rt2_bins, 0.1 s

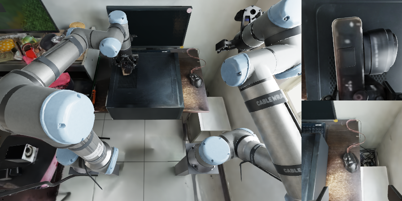R 379 -382 431, 49 -1 -87, -1 -100 1, 88. L 473 94 218, 0 0 -100, 3 -100 0, 67. Camera -143 -40 926, 49 0 -87, -1 -100 0

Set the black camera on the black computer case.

0 128 128 128 128 128 128 0 128 128 128 128 128 128 0
